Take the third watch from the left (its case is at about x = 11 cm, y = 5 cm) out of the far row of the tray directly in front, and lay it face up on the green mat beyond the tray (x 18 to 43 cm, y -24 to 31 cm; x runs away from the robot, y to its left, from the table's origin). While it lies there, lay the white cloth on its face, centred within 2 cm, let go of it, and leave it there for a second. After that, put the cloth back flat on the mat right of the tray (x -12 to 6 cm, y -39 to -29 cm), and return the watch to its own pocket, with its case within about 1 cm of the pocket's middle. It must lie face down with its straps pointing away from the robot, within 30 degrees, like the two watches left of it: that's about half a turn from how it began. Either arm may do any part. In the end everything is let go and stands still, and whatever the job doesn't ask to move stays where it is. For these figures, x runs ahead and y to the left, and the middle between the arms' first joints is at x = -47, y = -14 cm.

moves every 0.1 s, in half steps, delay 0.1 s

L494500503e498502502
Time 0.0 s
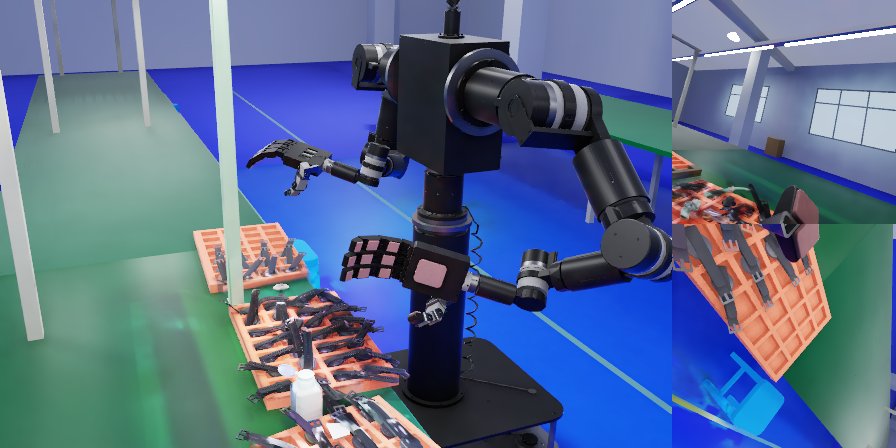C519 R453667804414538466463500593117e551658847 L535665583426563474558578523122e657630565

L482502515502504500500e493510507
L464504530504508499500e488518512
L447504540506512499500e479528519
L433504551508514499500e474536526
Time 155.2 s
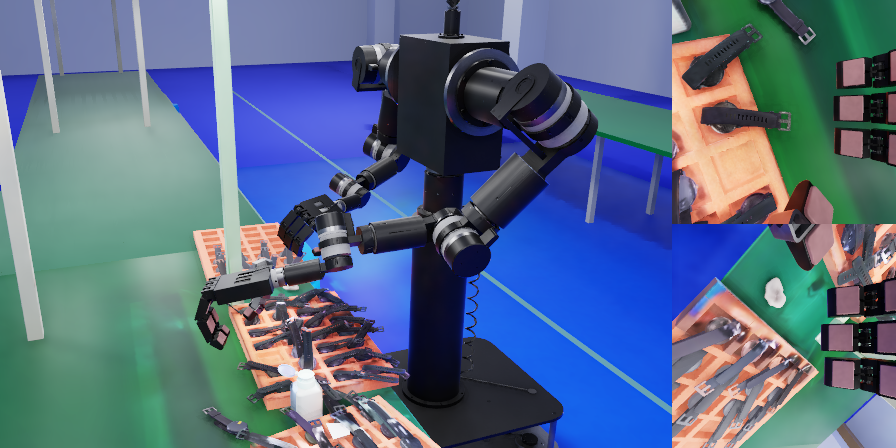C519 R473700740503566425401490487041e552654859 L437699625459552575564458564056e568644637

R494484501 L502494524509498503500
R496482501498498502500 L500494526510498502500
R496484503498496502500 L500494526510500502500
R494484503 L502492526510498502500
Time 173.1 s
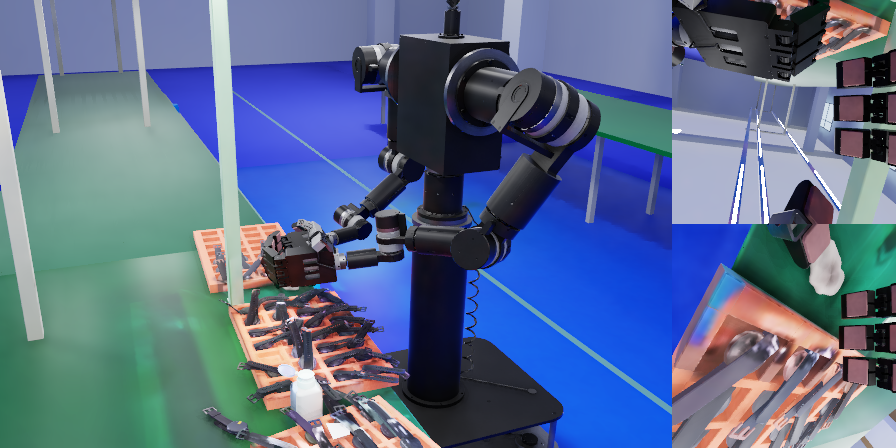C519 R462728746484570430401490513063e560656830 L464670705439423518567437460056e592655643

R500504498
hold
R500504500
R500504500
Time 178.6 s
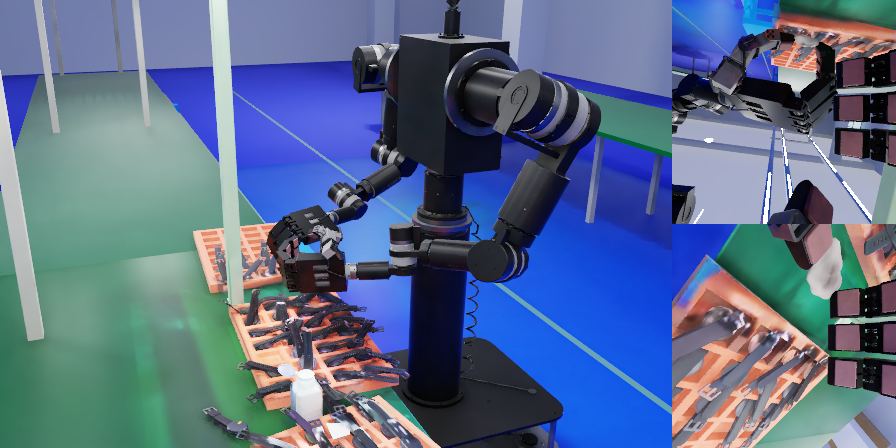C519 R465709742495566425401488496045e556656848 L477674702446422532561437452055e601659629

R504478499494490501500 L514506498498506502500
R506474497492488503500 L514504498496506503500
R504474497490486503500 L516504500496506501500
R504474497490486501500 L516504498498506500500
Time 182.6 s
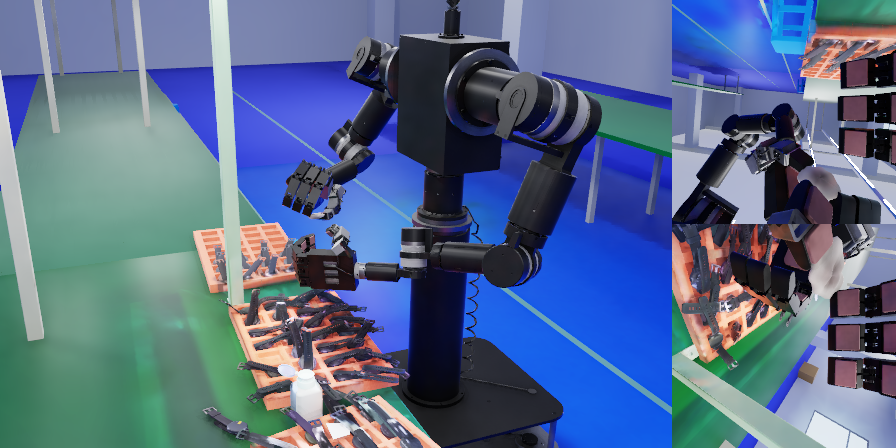C519 R481662723558519420431460440045e518655854 L488675709454423544555436446060e608660628

R506498485498496500500
R506500485498496500500
R506500487
R506500489498498500500
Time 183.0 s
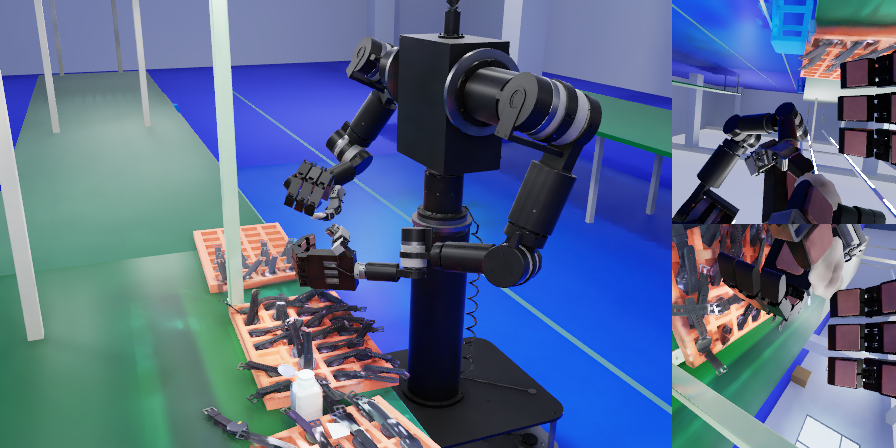C519 R482662720559518421432458439045e516656851 L488675709454423544555436446060e608660628

R505498491
R503502491
R503506493
R501506496
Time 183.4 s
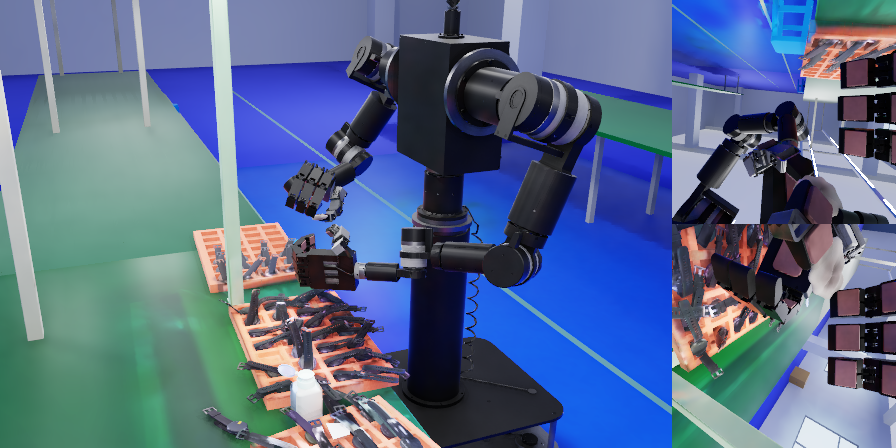C519 R483662718560518422433458439045e516656849 L488675709454423544555436446060e608660628

R501506496
R501504496
R501504496
R501504496
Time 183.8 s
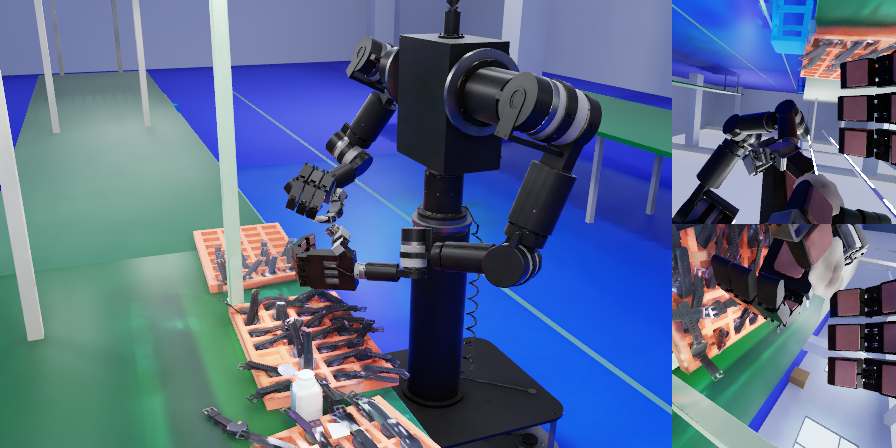C519 R483663718560518422433458439045e516656848 L488675709454423544555436446060e608660628

R501504496
R502504498
R502504498
R501504496
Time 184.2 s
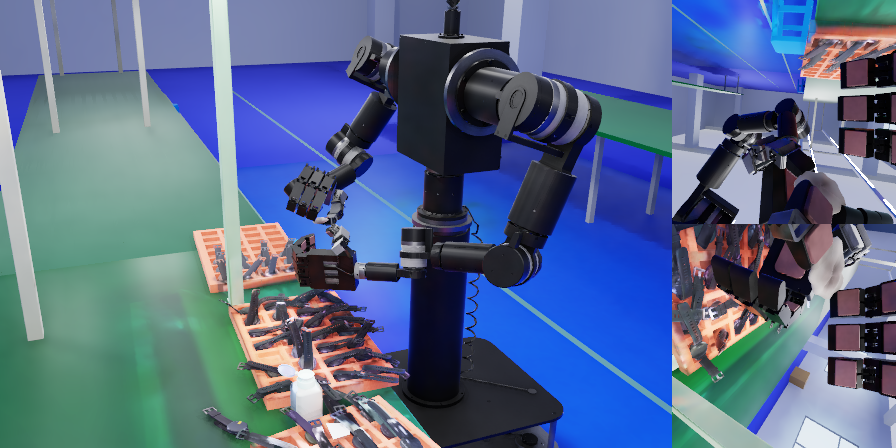C519 R484664717560518422433458439045e516656847 L488675709454423544555436446060e608660628

R501502496
R502502498
R502504498
R501504496
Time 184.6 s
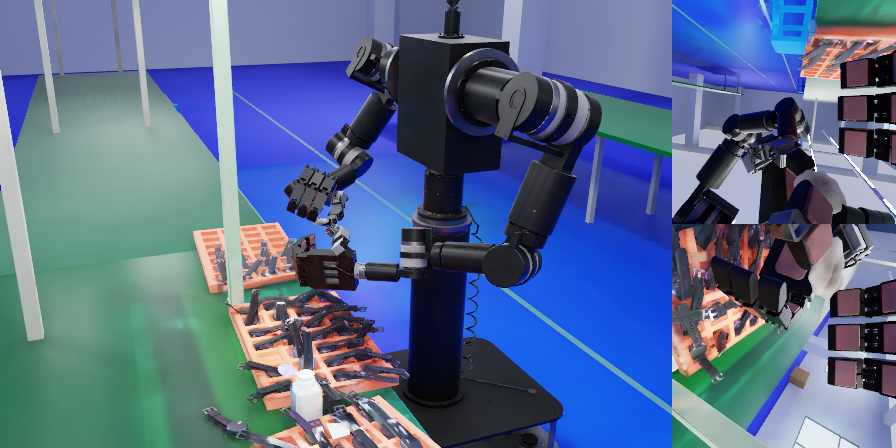C519 R484665716560518422433458439045e516657846 L488675709454423544555436446060e608660628

R501504496
hold
hold
hold
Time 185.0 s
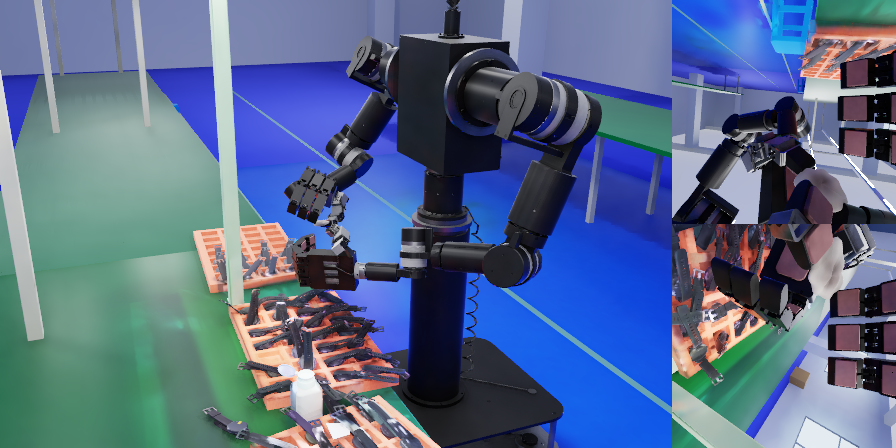C519 R484665716560518422433458439045e516657846 L488675709454423544555436446060e609660631

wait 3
L497492509498502498500
L496484515497504496500
L494478513499502496495
L494478513499502496495
L496484511
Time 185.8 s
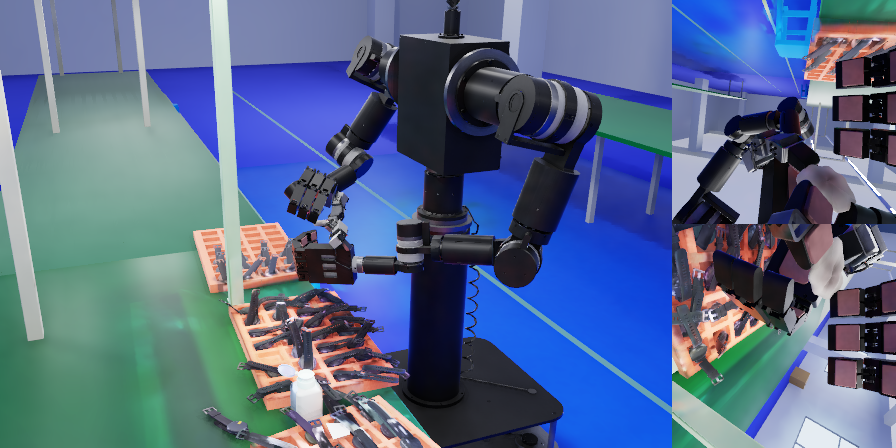C519 R484665716560518422433458439045e516657846 L487671712454426548552433447055e612658640

L495490507
L495492509
L497492507
L497494507
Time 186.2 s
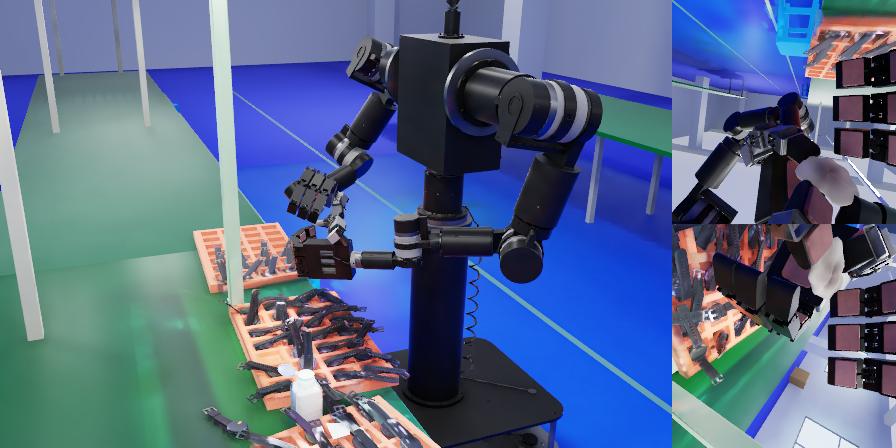C519 R484665716560518422433458439045e516657846 L487669714453425548552433446055e614656647

L495494507
L497496505
hold
hold
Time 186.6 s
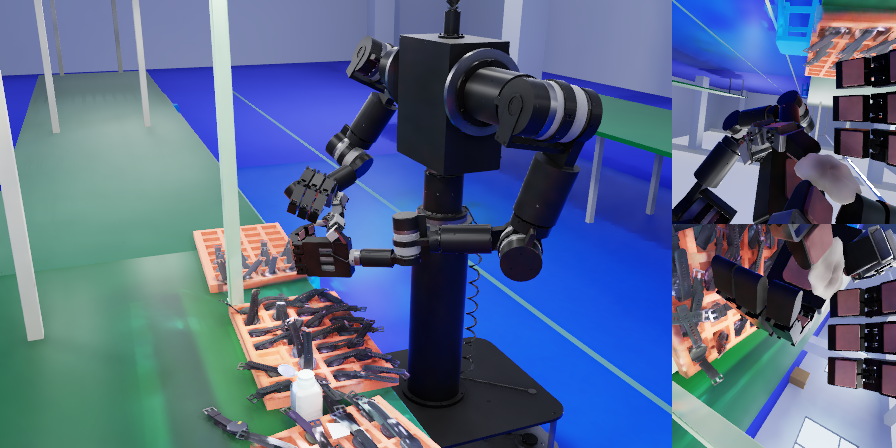C519 R484665716560518422433458439045e516657846 L486668715453425547552433446055e613655649

hold
L500502500500500500493
L498502502500500500493
L498502502500500500496
L500500500500500500495
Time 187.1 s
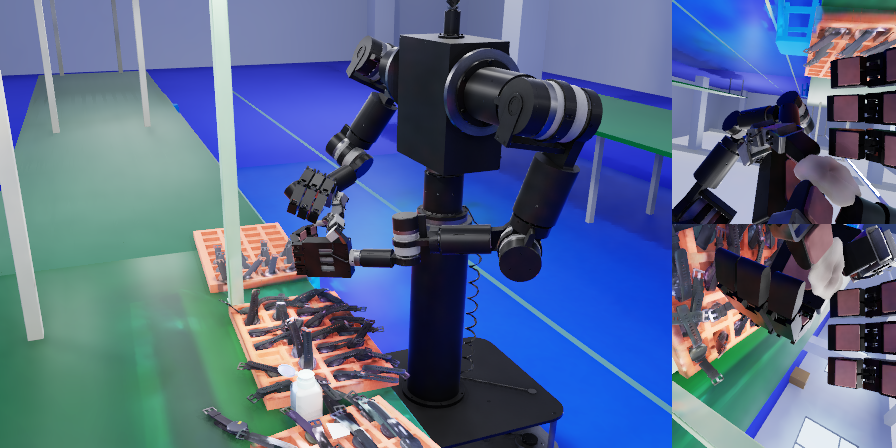C519 R484665716560518422433458439045e516657846 L486669715453425547552433446041e613655649

hold
hold
hold
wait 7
L500500500500500500493
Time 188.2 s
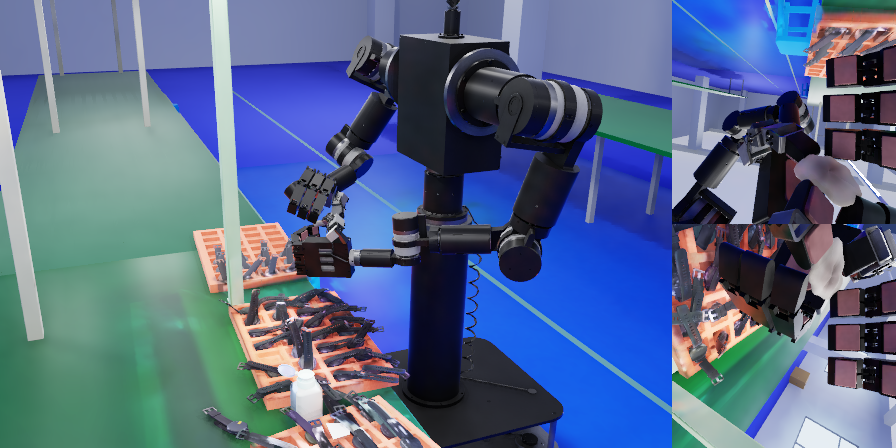C519 R484665716560518422433458439045e516657846 L486669715453425547552433446043e613655649

L500500500500500500493
hold
hold
hold
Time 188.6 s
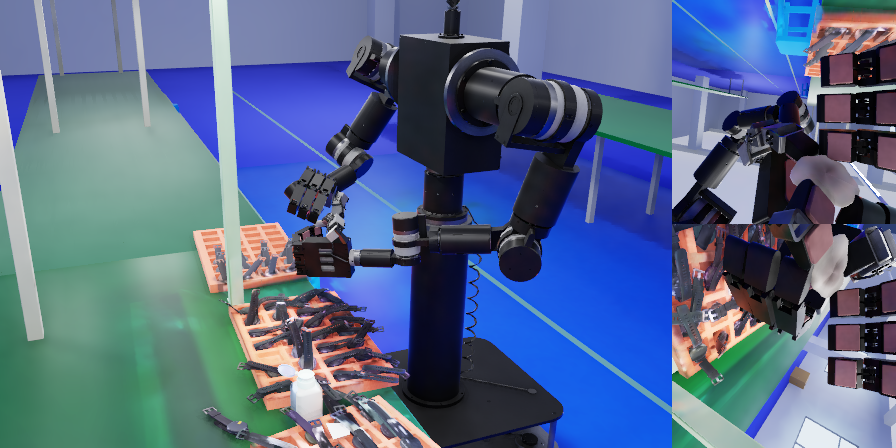C519 R484665716560518422433458439045e516657846 L486669715453425547552433446036e613655649

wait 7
L500500502
L500498502
hold
hold
hold
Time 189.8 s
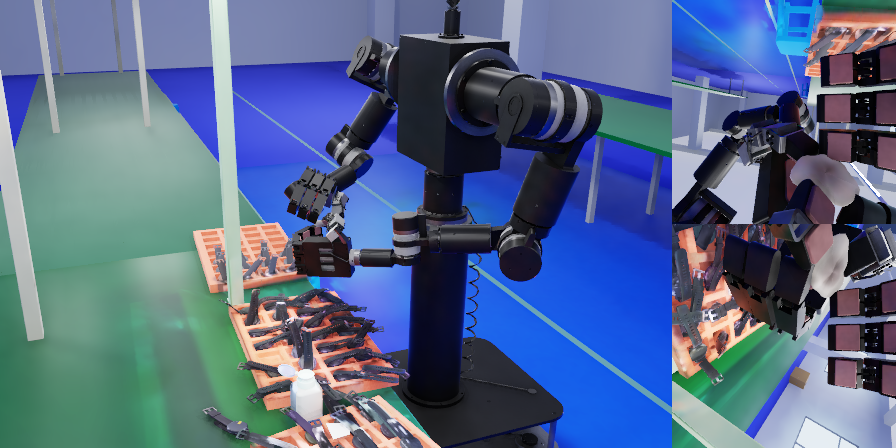C519 R484665716560518422433458439045e516657846 L486669715453425547552433446036e613655649

hold
hold
L498500500500500500495
L498500500500500500495
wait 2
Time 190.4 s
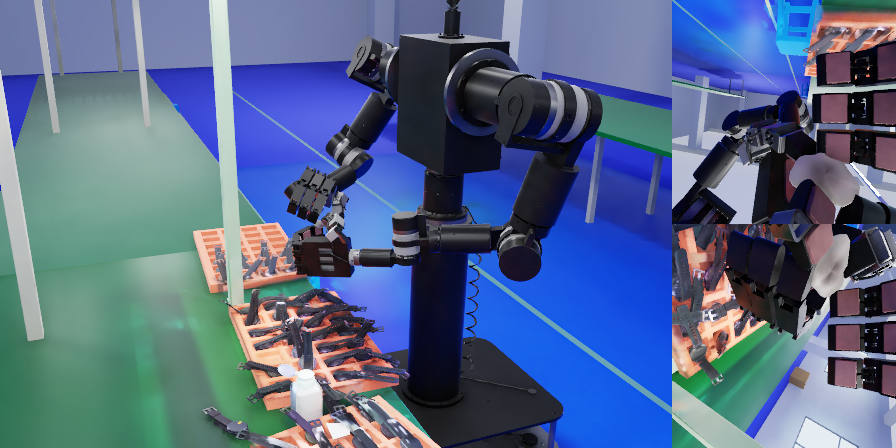C519 R484665716560518422433458439045e516657846 L486669715453425547552433446031e613655649

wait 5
R500500500500500500506
R500500500500500500506
hold
hold
hold
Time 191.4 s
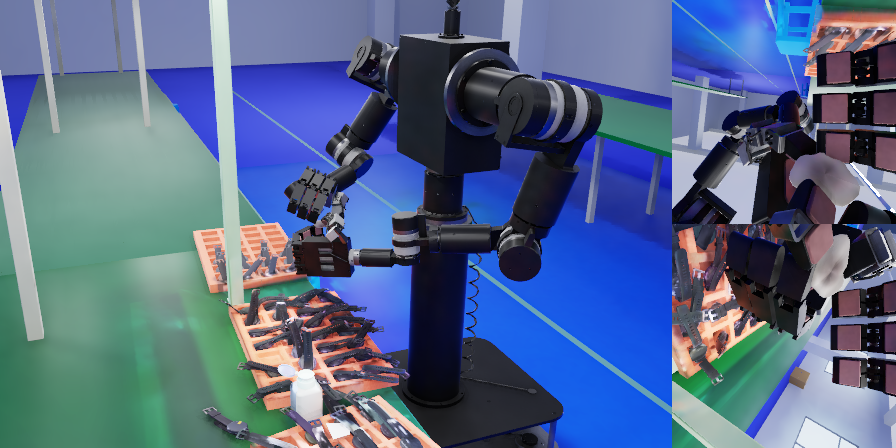C519 R484665716560518422433458439051e516657846 L486669715453425547552433446031e613655648

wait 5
R499496504500500500510 L503510493
R497492507500500500510 L504518487
R495490509500500500508 L502522484494502501500
R495490509500500500505 L495520481490502501500
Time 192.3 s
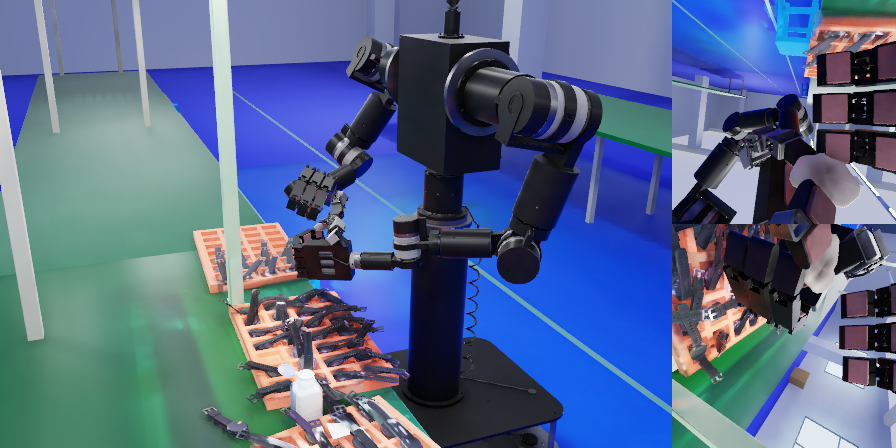C519 R484664717560517422433458439065e516656847 L486672713454426549552433447031e612657644

R495490509 L493520479490500503500
R496488511 L493518481490500503500
R497492509 L496516486490502501500e494502487
R497492509 L489510483488500504500
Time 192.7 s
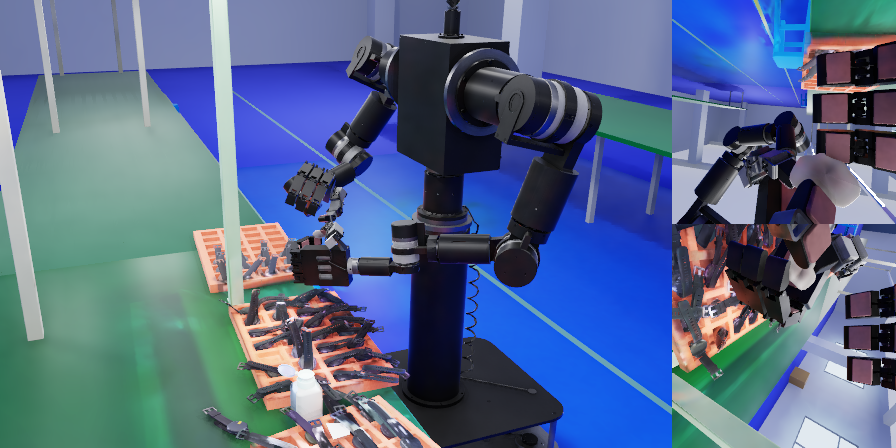C519 R483662719560518422433458439066e516656850 L485675709455429554553430452031e610658640

R495488509 L485510482482500505500
R496486511 L483510480481502505500e495494521
R496488511 L485508484484500504500
R497494507 L483504480488500504500
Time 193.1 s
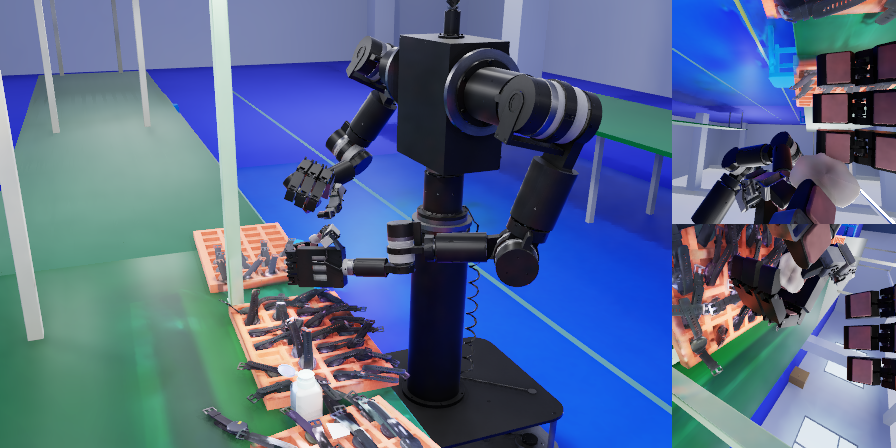C519 R482659721560518422433458439066e516655851 L481677705458435563555426461030e609657642

L483508480484502504500
L483508478482500505500
L483508478482500503500
L490504487490500501500
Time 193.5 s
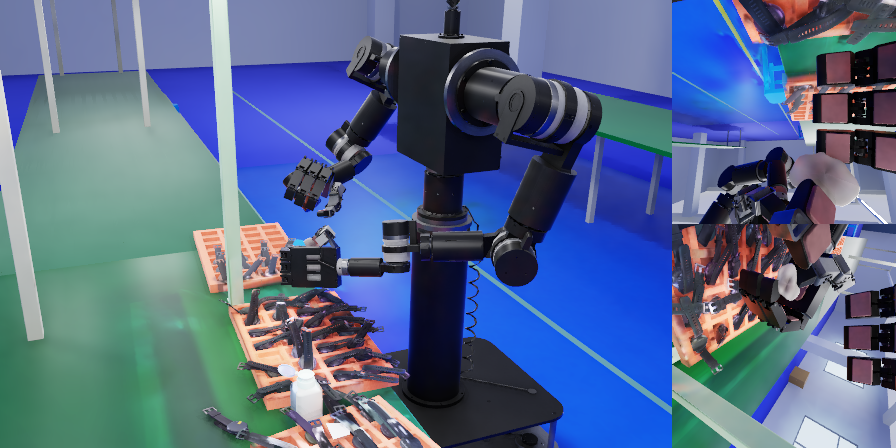C519 R482659721560518422433458439066e516655852 L478679701461443572557423470030e606656643

L490504487490500501500
L487508482484502502500
L483506478484502504500e486500490
L483508478484500504500e486502488
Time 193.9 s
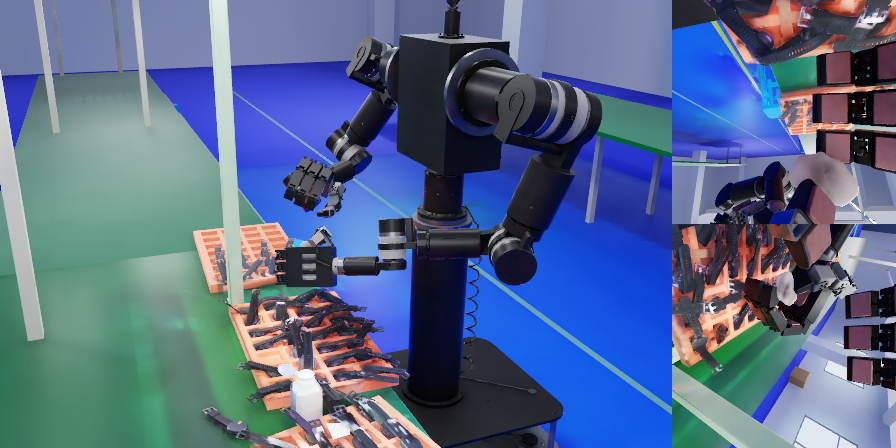C519 R482659721560518422433458439066e516655852 L475681698462449577558422477030e604656644

L487508482488500502500
L489506481488502502500
L487506478486502504500
L484506476486500504500
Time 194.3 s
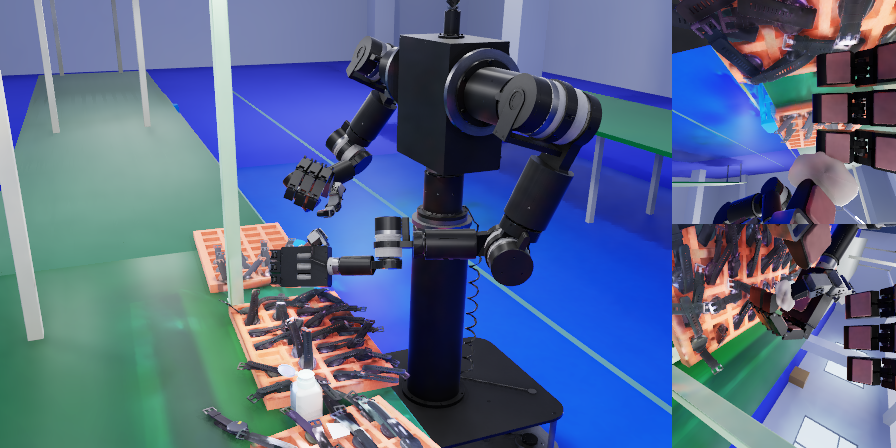C519 R482659721560518422433458439066e516655852 L472682693464456582560421485030e602656642

L487508478486500502500
L487508478486500502500
L492504487492500501500
L492504487492502501500
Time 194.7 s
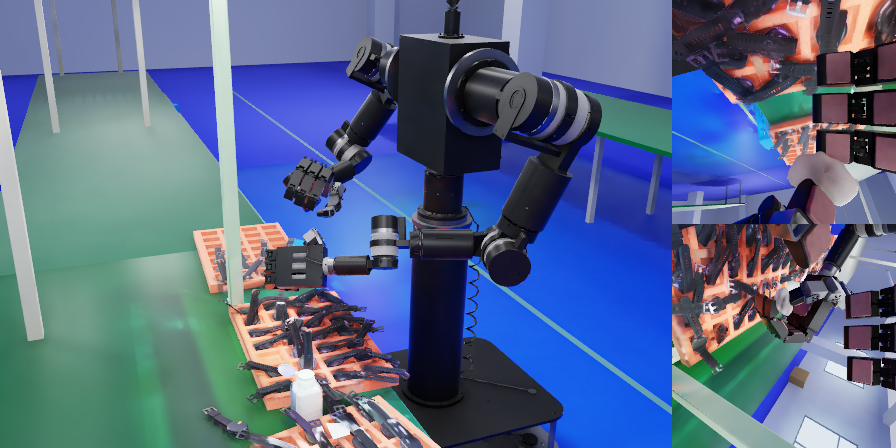C519 R482659721560518422433458439066e516655852 L470684689465463586561421492030e599656641

L487506480488502502500
L486506476486500502500
L486506476486500502500
L486506476486500502500
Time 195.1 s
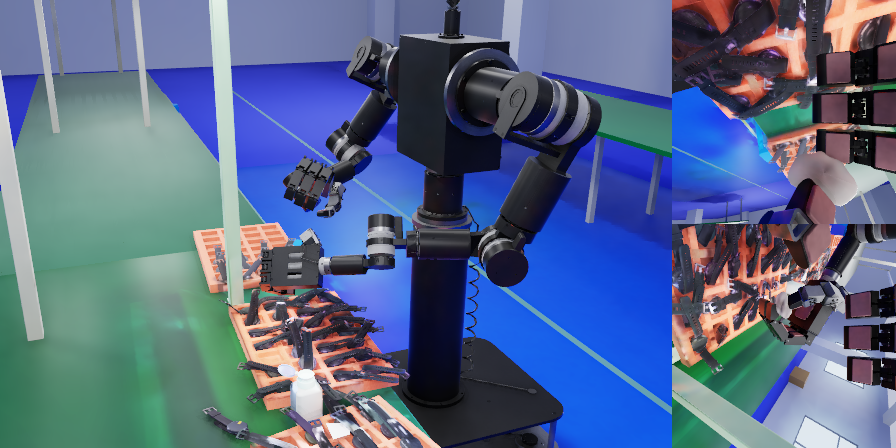C519 R482659721560518422433458439066e516655852 L467685685466471590562422499030e597656640

L489506481490500501500
L491506483490502501500
L489506477488502502500
L488506475488500502500
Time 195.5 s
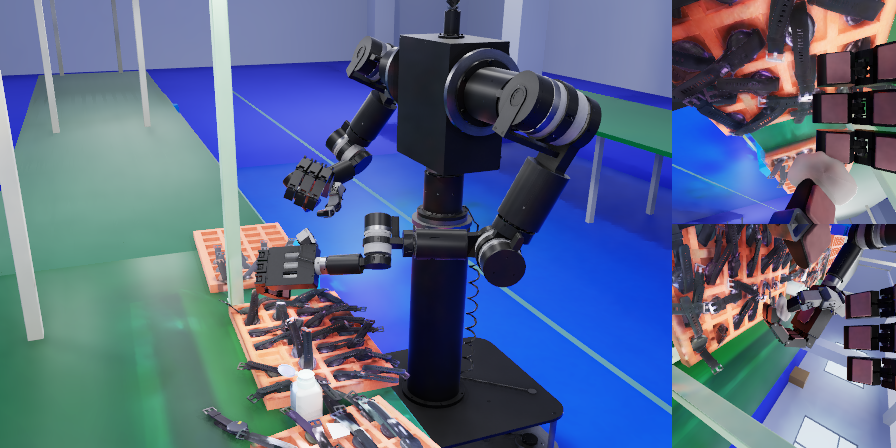C519 R482659721560518422433458439066e516655852 L465687681467479592563423505030e595655639

L488506475488500502500
L488506475488500502500
L488506475488500502500
L489506477488500500500
